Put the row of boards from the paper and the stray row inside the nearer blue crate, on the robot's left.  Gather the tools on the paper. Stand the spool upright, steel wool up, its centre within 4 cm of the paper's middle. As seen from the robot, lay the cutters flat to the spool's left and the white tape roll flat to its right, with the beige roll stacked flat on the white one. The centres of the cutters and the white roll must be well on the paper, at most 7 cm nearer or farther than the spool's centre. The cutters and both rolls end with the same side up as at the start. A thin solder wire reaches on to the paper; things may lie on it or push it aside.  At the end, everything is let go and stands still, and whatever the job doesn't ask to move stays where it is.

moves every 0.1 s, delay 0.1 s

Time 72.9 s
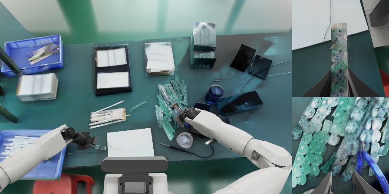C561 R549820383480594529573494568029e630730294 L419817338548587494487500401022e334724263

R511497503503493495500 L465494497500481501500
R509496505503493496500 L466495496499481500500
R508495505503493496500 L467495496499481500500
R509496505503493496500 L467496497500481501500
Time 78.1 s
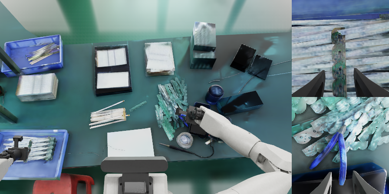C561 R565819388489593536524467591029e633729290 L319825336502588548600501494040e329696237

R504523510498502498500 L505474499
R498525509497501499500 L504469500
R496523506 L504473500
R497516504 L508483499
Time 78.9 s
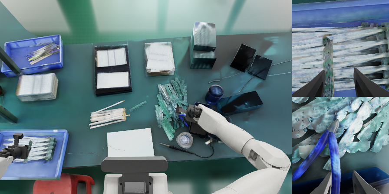C561 R567829394493594534526468591029e629735294 L325813335502588547600501493040e330688233

R496507500 L505492500
R497504500 L503495500
R497503500 L504496499
R497503499 L505496499
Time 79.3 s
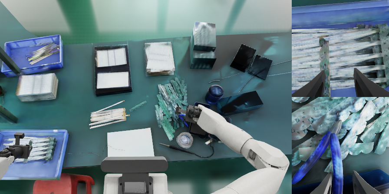C561 R567831394493594534526469591029e628736294 L327811336502588548600501493040e330687232

R497503499 L506496500
R497502499499500500471 L503497500
R498502499500500500471 L499498500
R498501500500500500484 L499498500
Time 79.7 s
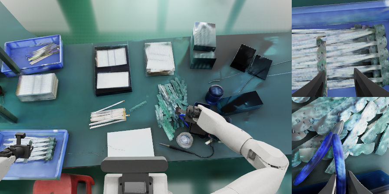C561 R567831394493594534526469592010e628736294 L329811336502588548600501493040e330687232

R499501499500500500490 L499498500
R499501499500500500490 L498498500
R499501499500500500490
R500500500
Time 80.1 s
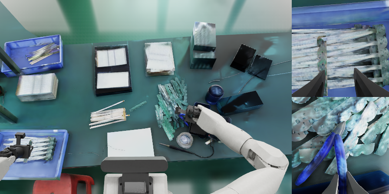C561 R567831394493594534526469591010e628736294 L329810335502588548600501493040e330686232

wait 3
R499493500
R499486500
R494475499
R490467498
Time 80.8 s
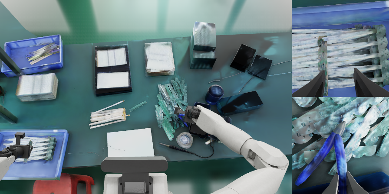C561 R564830391492594532525471592010e628735294 L329810336502588548600501494040e330686232

R482469499499499501490
R473475498499498502490
R467487493497497503490
R460494490496496504490
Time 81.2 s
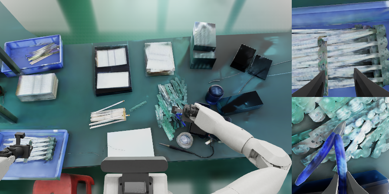C561 R556821390491595530524473593010e628734296 L329810336502588548600501494040e330686232

R461498491495496504490
R463499491495496504490
R463499490495496505490
R464499490495496505490
